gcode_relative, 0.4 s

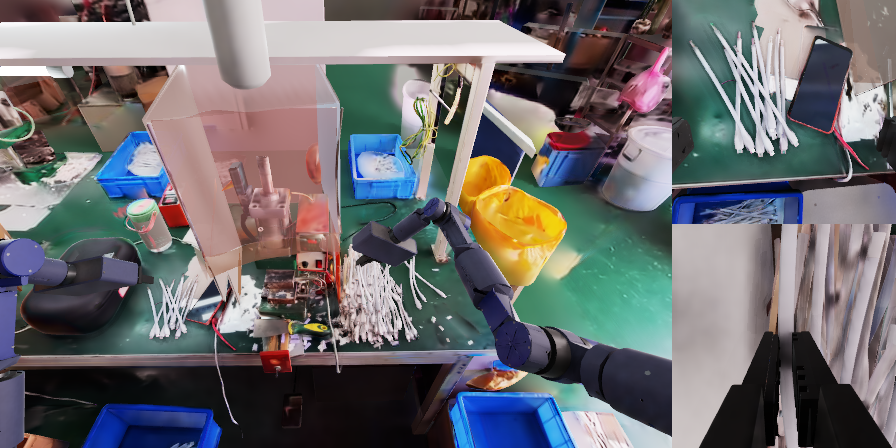R 689 -84 97, 18 52 -83, 2 -85 -53, 5. L 547 459 202, 50 -21 -84, 0 -97 24, 82. Base. Camera 87 0 793, 74 -2 -67, -2 -100 0

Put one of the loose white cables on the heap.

T1 G91 G1 X-1.2 Y13.3 Z6.5 A4.1 B0.2 C0.0 S0.0
